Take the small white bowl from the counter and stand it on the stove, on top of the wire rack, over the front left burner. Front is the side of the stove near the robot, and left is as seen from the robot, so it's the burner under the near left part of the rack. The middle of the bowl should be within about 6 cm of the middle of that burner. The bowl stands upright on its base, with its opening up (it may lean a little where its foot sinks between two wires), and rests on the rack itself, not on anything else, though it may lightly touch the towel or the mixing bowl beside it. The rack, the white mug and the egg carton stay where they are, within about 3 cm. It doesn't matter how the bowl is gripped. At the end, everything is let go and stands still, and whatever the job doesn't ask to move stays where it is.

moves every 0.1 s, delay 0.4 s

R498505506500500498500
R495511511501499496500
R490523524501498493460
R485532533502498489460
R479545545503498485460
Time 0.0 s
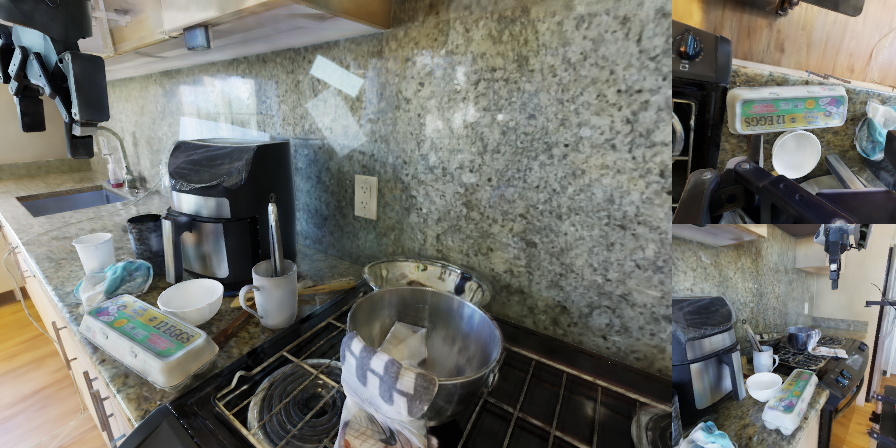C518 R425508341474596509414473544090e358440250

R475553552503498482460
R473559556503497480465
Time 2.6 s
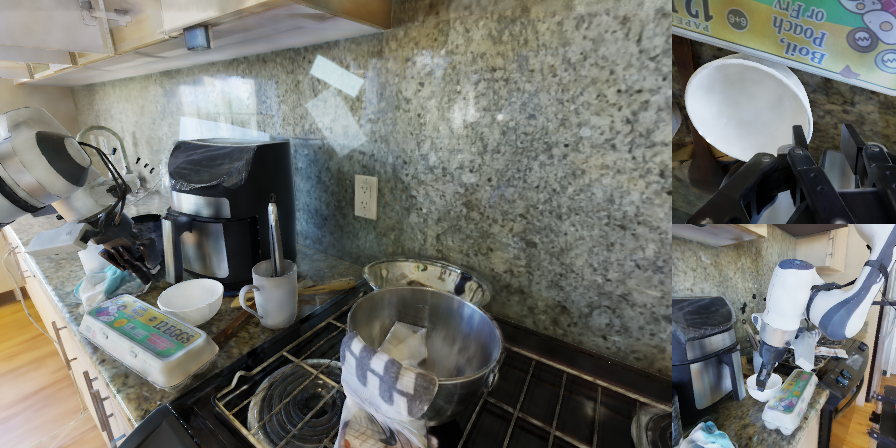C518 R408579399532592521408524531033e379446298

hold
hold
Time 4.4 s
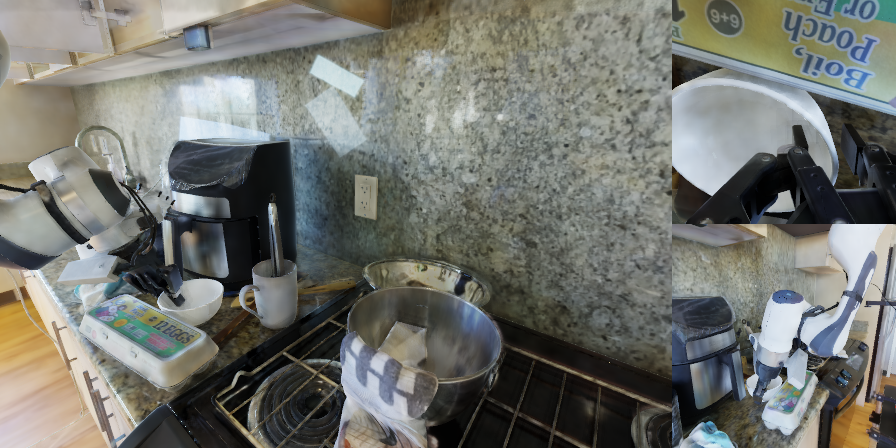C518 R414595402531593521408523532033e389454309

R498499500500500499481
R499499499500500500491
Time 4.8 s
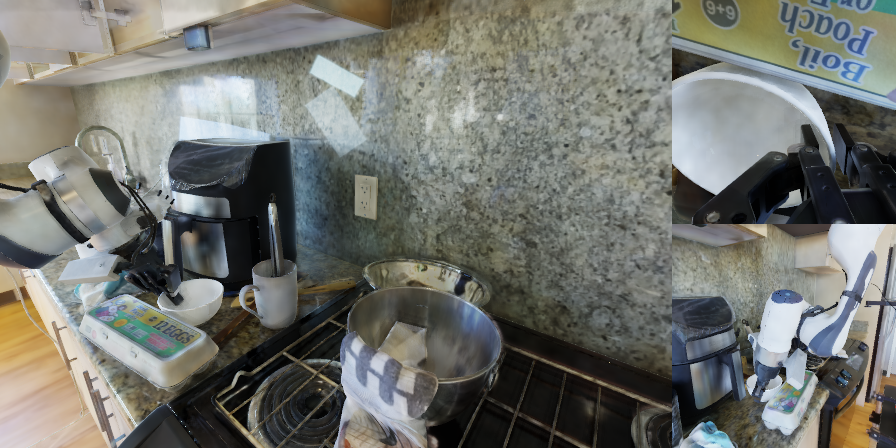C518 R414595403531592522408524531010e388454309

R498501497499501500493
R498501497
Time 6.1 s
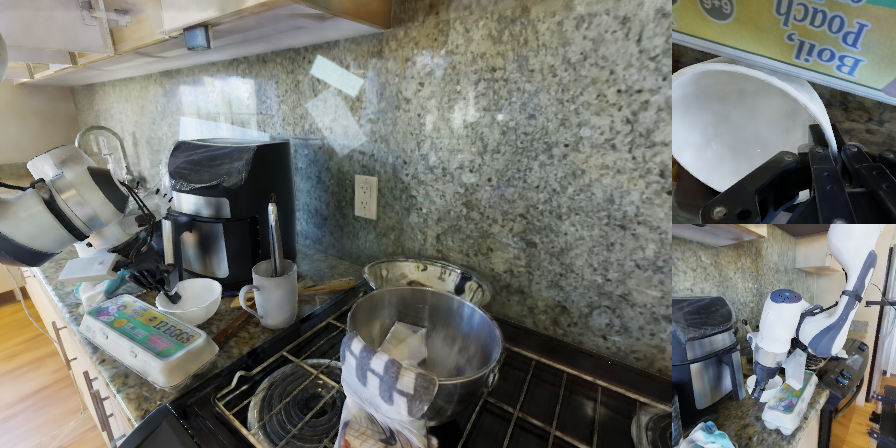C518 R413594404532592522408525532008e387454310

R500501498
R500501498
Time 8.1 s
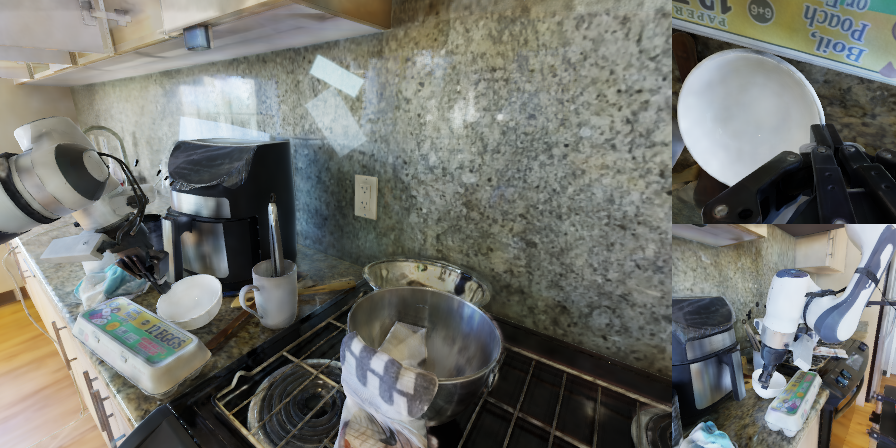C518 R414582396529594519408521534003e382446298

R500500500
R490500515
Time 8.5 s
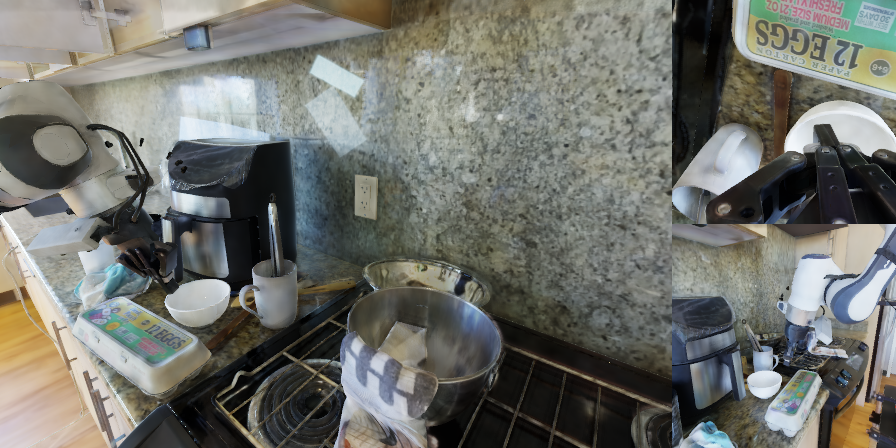C518 R430573376531594515409525534001e374441284

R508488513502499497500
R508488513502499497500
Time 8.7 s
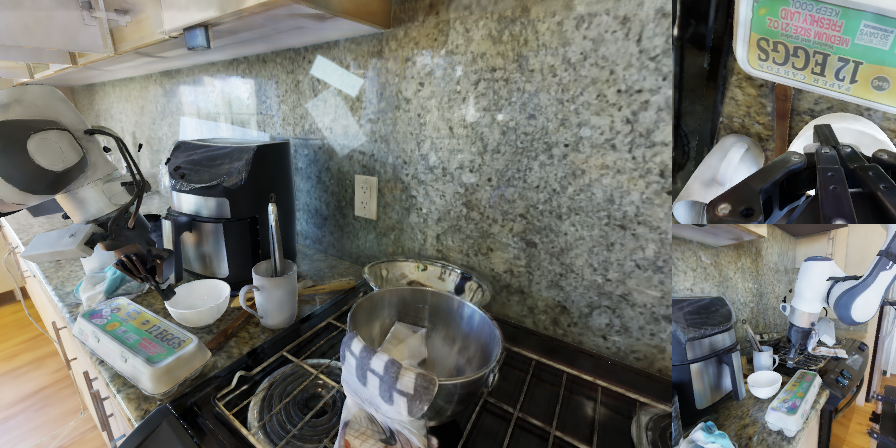C518 R427575375530594514409523534001e374441284

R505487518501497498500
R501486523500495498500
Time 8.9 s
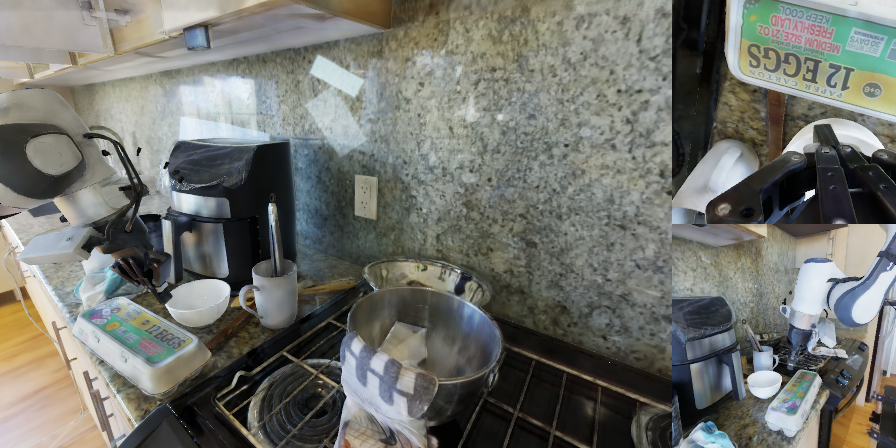C518 R426576375529595514409523534001e375441284

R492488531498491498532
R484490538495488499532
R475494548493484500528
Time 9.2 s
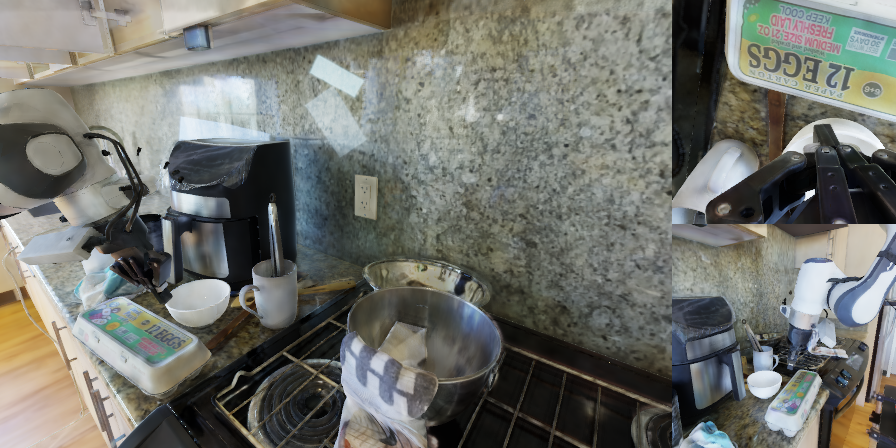C518 R427575375529595514409523534001e375441284

R471496556492482501519
R473502557492483502510
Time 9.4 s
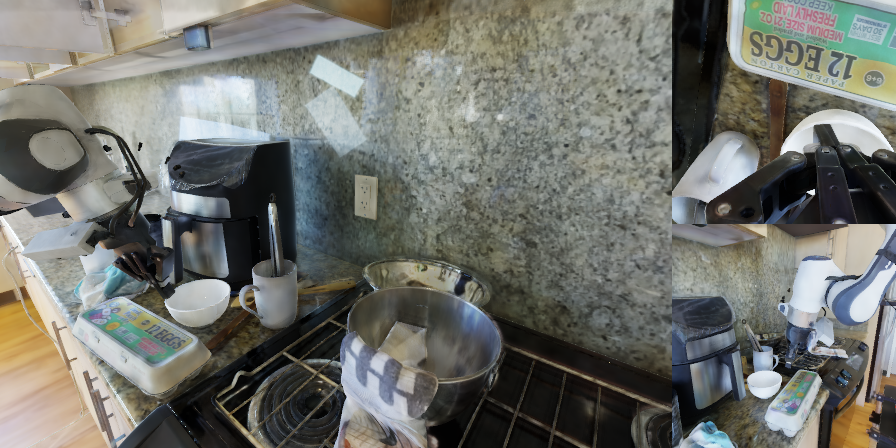C518 R427574377530594515409524533002e374441284

R477508555493484502500
R487513544495489502500
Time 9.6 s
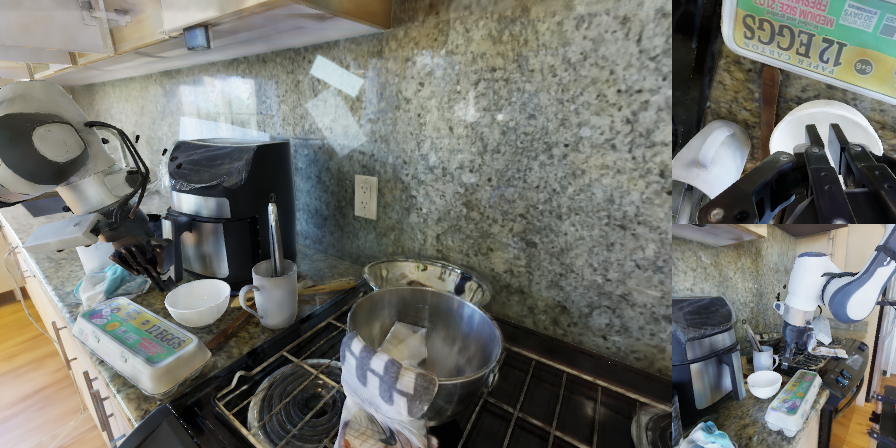C518 R424572381530594514407525528018e374441285

R495517534497493502500
R501513523498496501500
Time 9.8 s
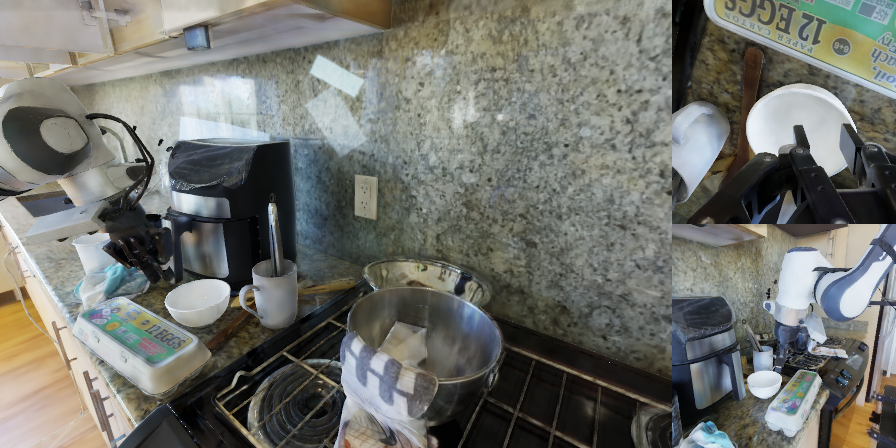C518 R419571387529595513405526519032e375442288

R504508516499497500500
R505502513500497499500
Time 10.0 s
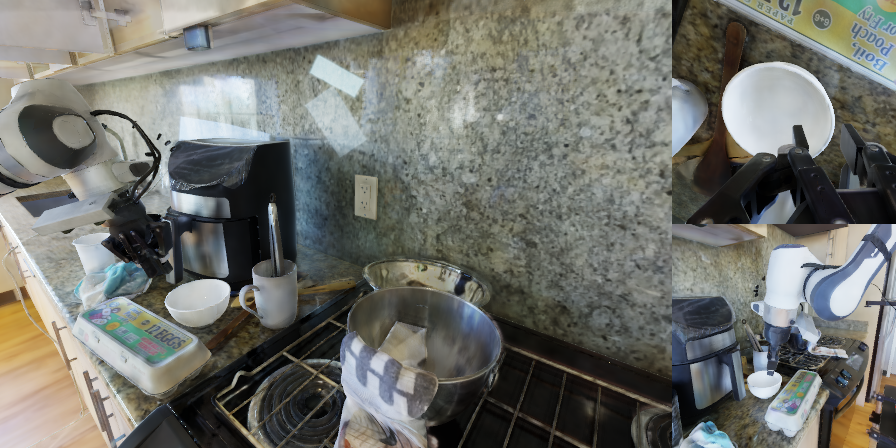C518 R414573395527596511404526510032e377444293

R505498511500497498500
R505496510500497498500
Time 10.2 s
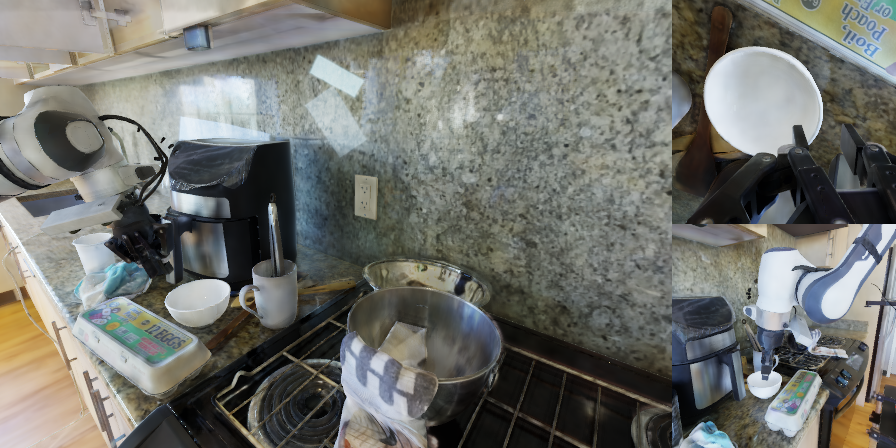C518 R413575397526596511403525509032e379445296

R505496509500497498500
R504497508
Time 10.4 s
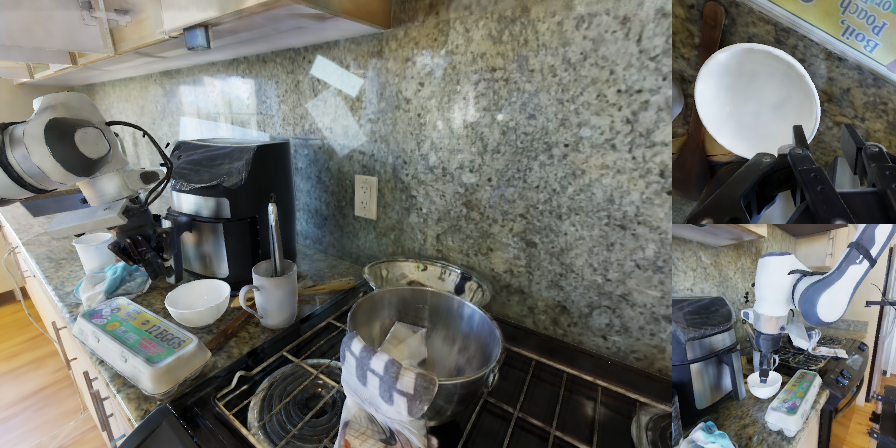C518 R413577398524596510403523509032e380446298

R503499505
R501501503
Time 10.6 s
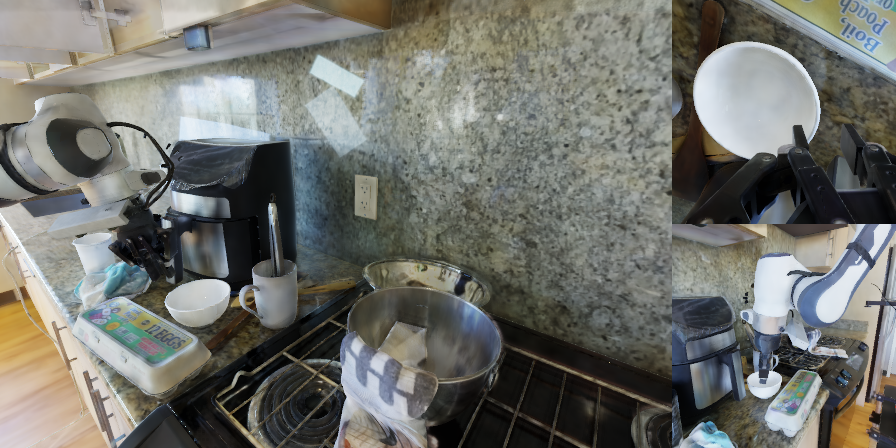C518 R413577399525596511403524508032e381446298

hold
hold
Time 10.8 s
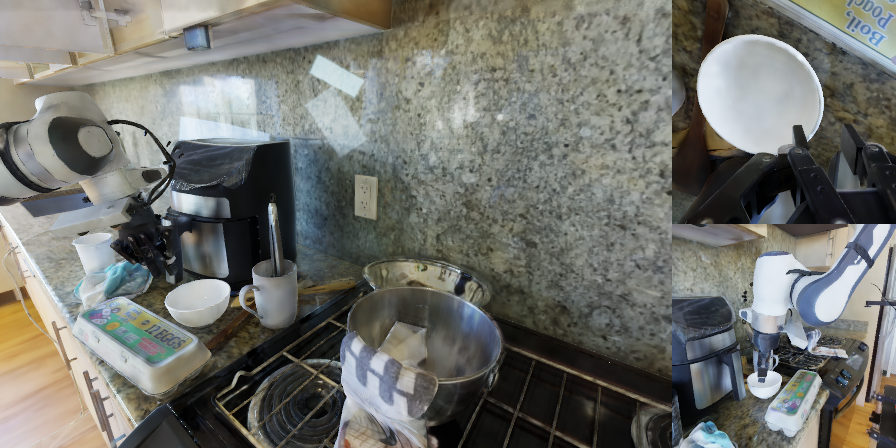C518 R414576400525596511403525507032e381446298

hold
hold
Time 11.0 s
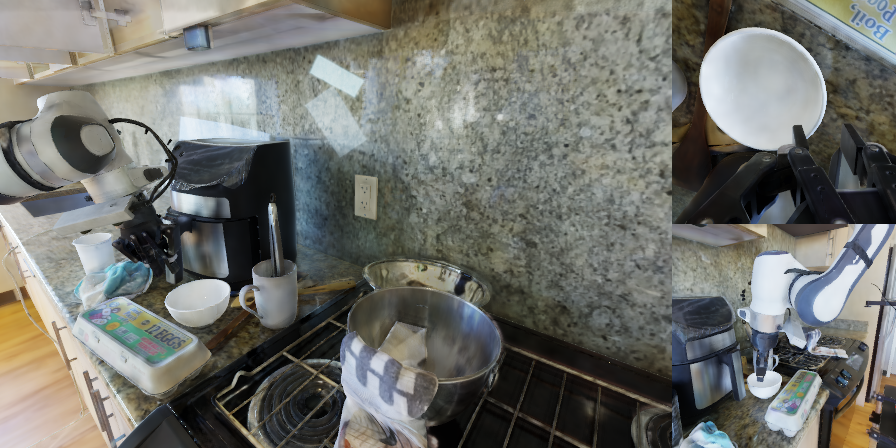C518 R414576401526596511403525506032e381447299

hold
hold
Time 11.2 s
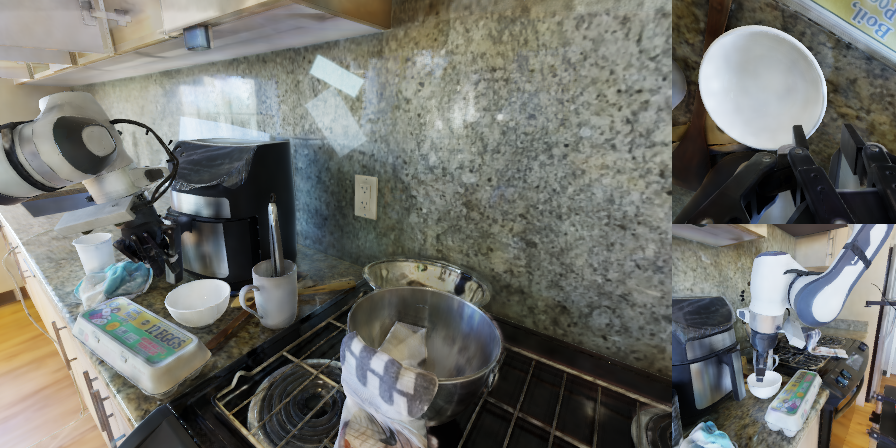C518 R414576401526596511403525506032e381447299

hold
hold
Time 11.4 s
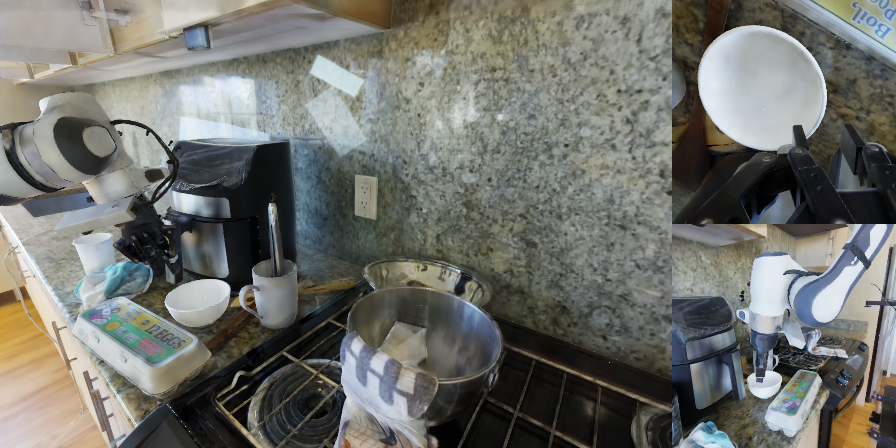C518 R414576401526596511403525506032e381447299

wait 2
R500507496
R499515493499501500500
R499529490499502501500
R499541489498503502500
R500545493499503502500
R501544499501502502500
R501536504503502502500
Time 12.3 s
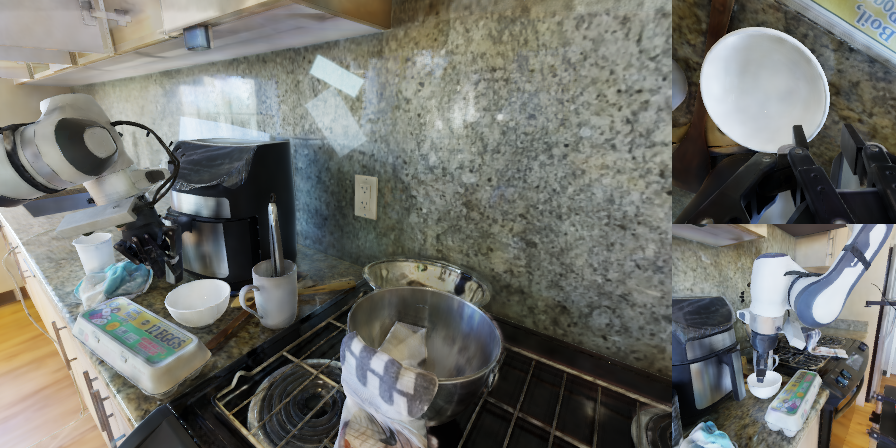C518 R415578400526596510404526505032e382447300

R501527507503502502500
R500516509503502502500
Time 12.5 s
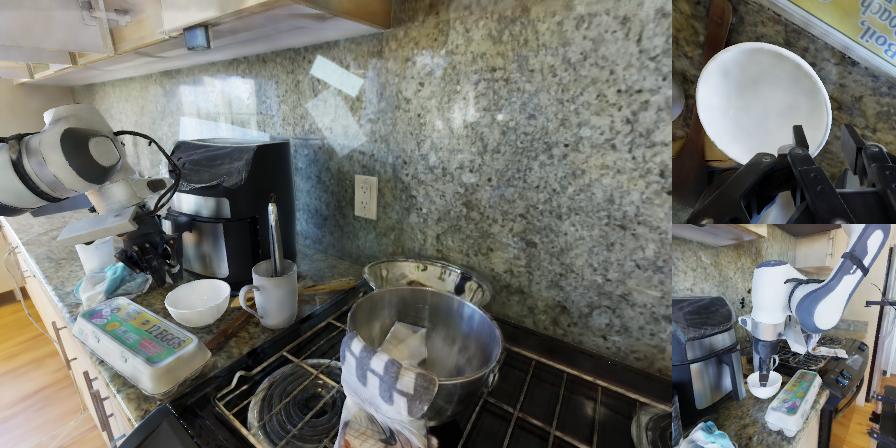C518 R416583398527596507404526505032e383449302

R498509509503502501500
R497504508504502501500
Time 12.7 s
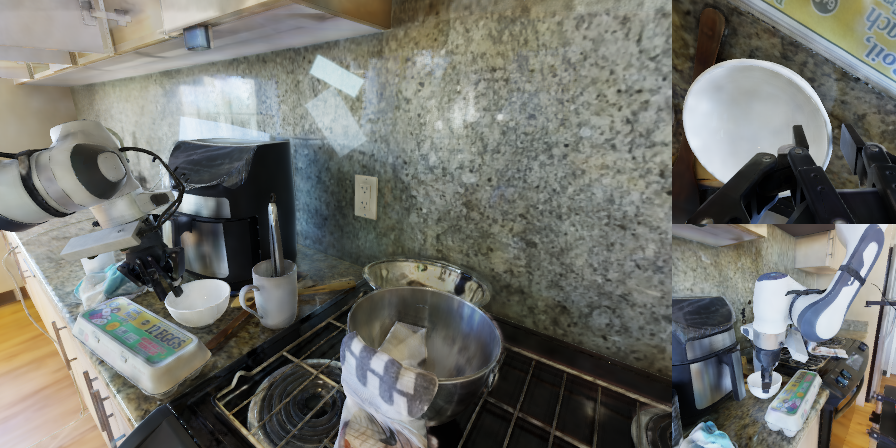C518 R416589397526596506404526505032e385451305

R497503507504502501500
R497502506504502501500
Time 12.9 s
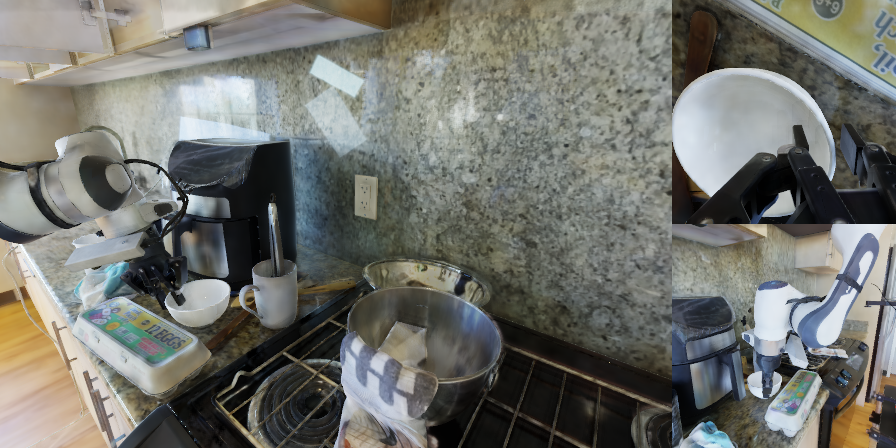C518 R417593396526596506403525505032e387452307

R497503505503502501500
R497503504
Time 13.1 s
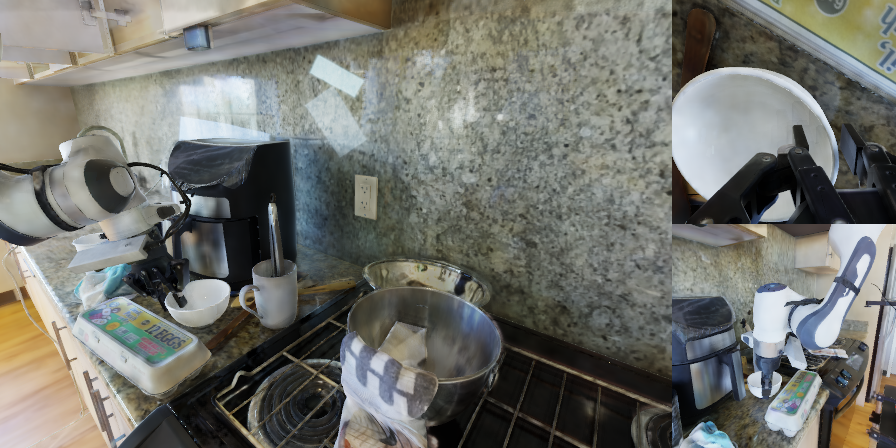C518 R417594397526596506403525505032e387453308

R497503502
R498502501
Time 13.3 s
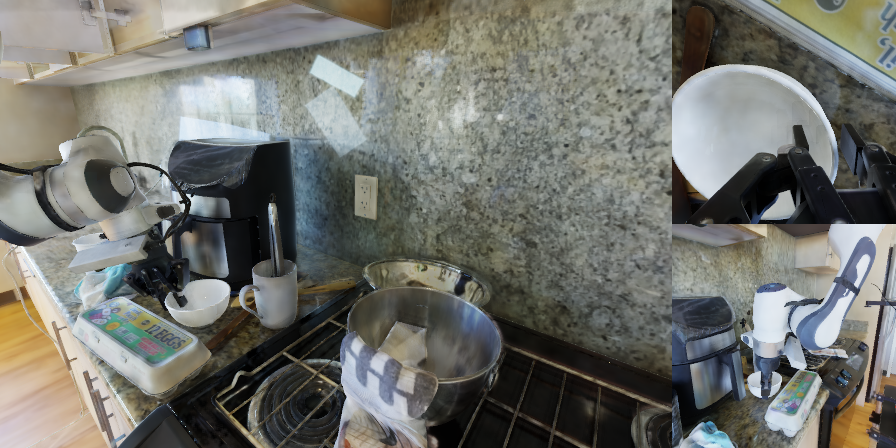C518 R417594397526596506403525505032e387453308

hold
hold
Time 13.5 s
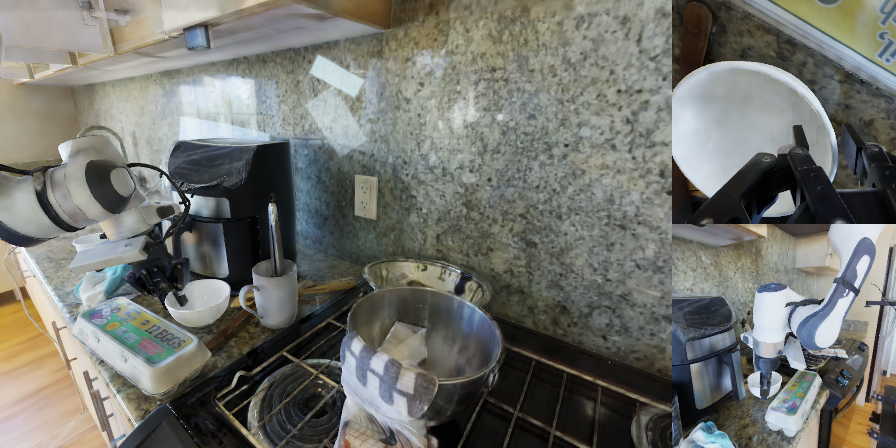C518 R417594398525596508403525507032e387453308

hold
hold
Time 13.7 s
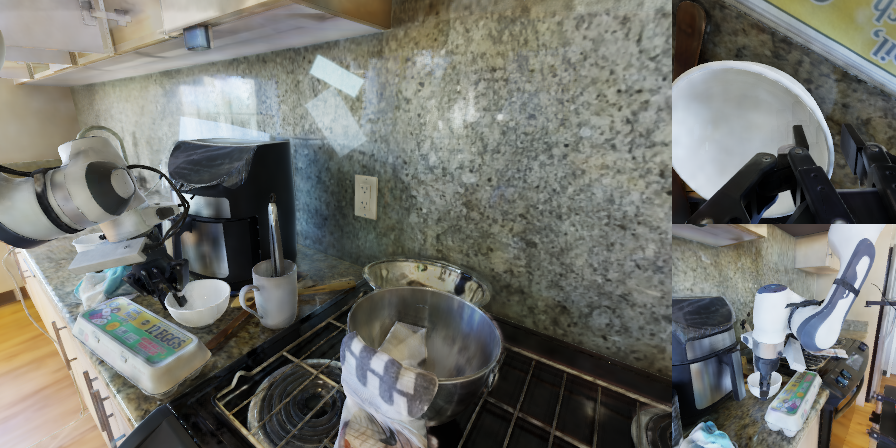C518 R416594398525596508403524507032e388454308

R500499500500499500468
R500499500500499500468
